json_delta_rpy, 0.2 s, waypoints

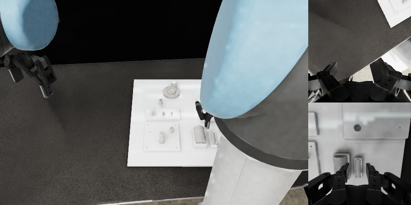R 408 -216 71, 0 0 -100, -7 -100 0, 33. L 347 238 311, 0 2 -100, -58 -81 -2, 85. Camera -117 6 717, 69 -5 -72, -7 -100 0

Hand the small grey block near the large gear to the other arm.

{"right": {"position": {"x": 0.0, "y": -0.3, "z": -0.2}, "rotation": {"roll": 0.5, "pitch": 0.1, "yaw": 0.0}}, "left": {"position": {"x": 32.3, "y": -27.3, "z": -2.1}, "rotation": {"roll": -0.4, "pitch": -0.6, "yaw": 8.1}}}
